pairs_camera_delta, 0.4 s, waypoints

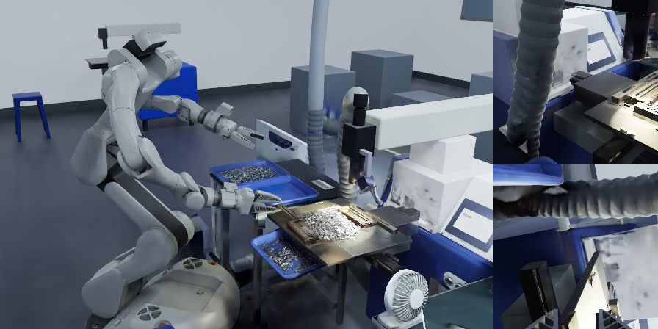R 114 148 1888, 91 11 39, 28 -87 -42, 23. L 44 -95 2068, 89 42 -17, -33 33 -88, 119. Camera 811, 0 -94 -34

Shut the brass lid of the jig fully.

R: position x=+9 y=-45 z=-32 rotation rx=+15.7 ry=+1.7 rz=+6.0 grip=+1
